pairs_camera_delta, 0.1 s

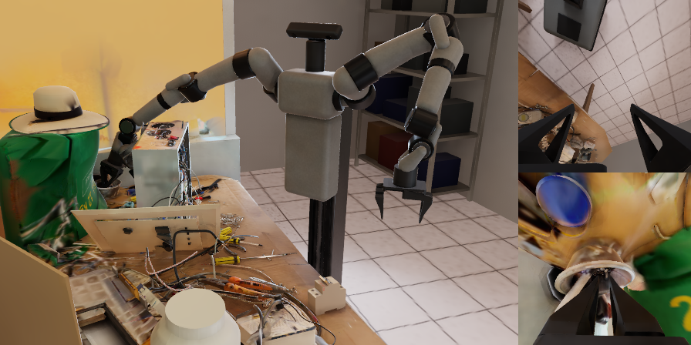R -564 44 1835, -43 88 20, -10 17 -98, 16. L 362 112 1276, 0 94 34, 97 8 -24, 89. Base. Camera 713, 0 -94 -34

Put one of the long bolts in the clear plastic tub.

R: position x=+18 y=+1 z=-5 rotation rx=+0.5 ry=-0.1 rz=-2.5 grip=+1 | L: position x=+0 y=+0 z=+0 rotation rx=+0.1 ry=+0.0 rz=+0.1
